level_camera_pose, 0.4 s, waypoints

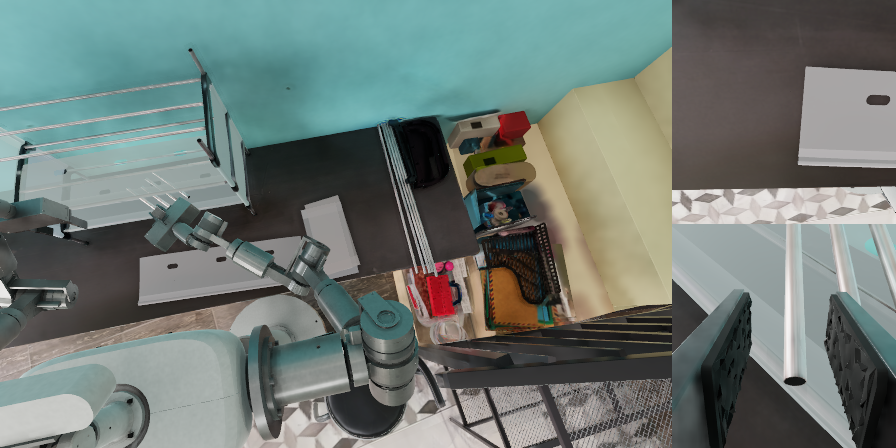R -617 1084 355, -72 50 48, 57 3 82, 28. L -803 950 261, 2 100 4, 98 -3 20, 94. Camera 1260, 0 96 27, 100 0 0
R346771339428550548557503582028 L299737315502600504598497520094

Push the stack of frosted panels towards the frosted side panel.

R379769328428527564570527566028
